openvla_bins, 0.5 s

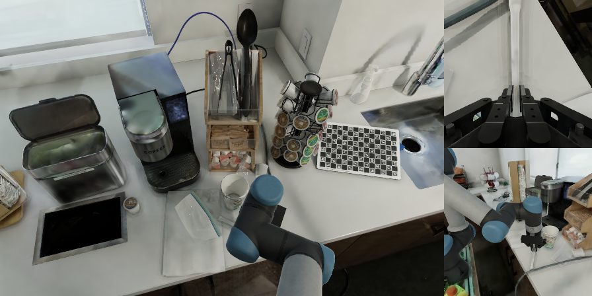R 71 254 901, -13 55 83, -41 73 -55, 8. Camera 912, -1 -59 -80

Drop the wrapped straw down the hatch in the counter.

105 97 77 137 112 140 1
